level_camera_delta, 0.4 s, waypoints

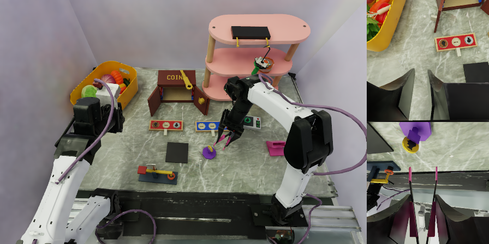R 159 707 382, -27 94 -22, 91 17 -37, 36. L -223 613 421, 15 50 85, 99 -1 -17, 18. Camera 846, 1 83 55, 100 -1 0

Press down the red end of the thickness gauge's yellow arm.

R493482513486544516499 L500500500500500500499
